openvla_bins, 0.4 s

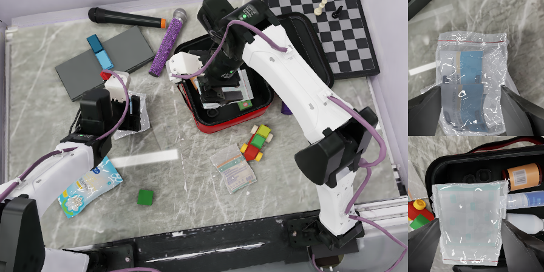R 32 -118 655, -38 35 86, -26 -93 26, 77. L -228 -73 776, 12 -52 85, 99 16 -4, 71. Camera 767, -1 -20 -98

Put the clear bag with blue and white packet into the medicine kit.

129 127 168 117 135 124 217 128 127 124 128 129 129 195
